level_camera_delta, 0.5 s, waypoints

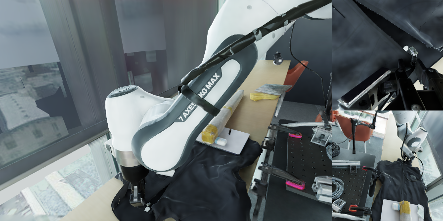R -109 439 334, -1 100 0, 7 0 -100, 22. Camera 495, -3 41 91, 100 8 0

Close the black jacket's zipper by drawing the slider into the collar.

R498498495500502498478
